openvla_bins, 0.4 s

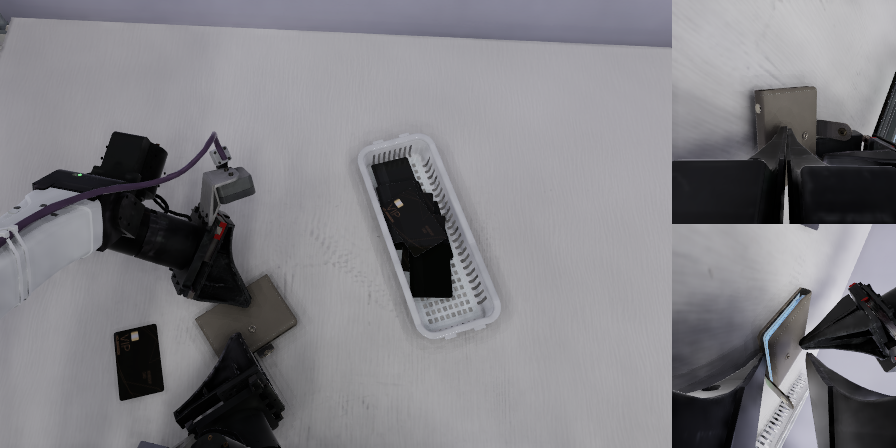R -115 159 718, -47 -48 74, -29 -71 -64, 39. L -116 86 744, 80 32 51, 41 32 -85, 0. Camera 752, 0 -38 -92

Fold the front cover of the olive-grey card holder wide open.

127 124 126 128 128 129 117 128 118 111 131 126 131 0
